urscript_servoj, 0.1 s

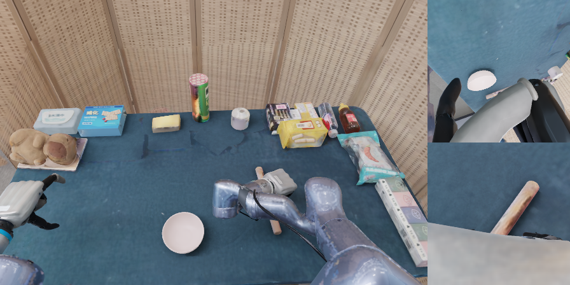R joints 62 -121 50 -69 4 106 -42, 423 -203 45, 36 35 -86, 69 -73 0, 63, tips -29 90 121, -49 144 134, -43 84 83, -61 79 76, -73 80 61. L joints -4 -55 1 -108 89 81 6, 285 370 205, 30 -55 -78, 94 3 34, 99, tips 21 74 137, 30 162 139, 29 76 82, 46 81 73, 59 83 56. Camera -68 -23 851, 65 0 -76, -1 -100 0
servoj([1.0788, -2.1195, 0.8750, -1.1984, 0.0725, 1.8464, -0.7399]) # right
rq_move(90) # right
set_thumb([-0.029, 0.090, 0.121]) # right
set_index([-0.049, 0.144, 0.134]) # right
set_middle([-0.043, 0.084, 0.083]) # right
set_ring([-0.061, 0.079, 0.076]) # right
set_little([-0.073, 0.080, 0.061]) # right
servoj([-0.0642, -0.9640, 0.0093, -1.8920, 1.5581, 1.4113, 0.1058]) # left
rq_move(0) # left
set_thumb([0.021, 0.074, 0.137]) # left
set_index([0.030, 0.162, 0.139]) # left
set_middle([0.029, 0.076, 0.082]) # left
set_ring([0.046, 0.081, 0.073]) # left
set_little([0.059, 0.083, 0.056]) # left

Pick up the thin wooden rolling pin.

servoj([1.0813, -2.1255, 0.8703, -1.1819, 0.0711, 1.8381, -0.7372]) # right
rq_move(74) # right
set_index([-0.049, 0.143, 0.134]) # right
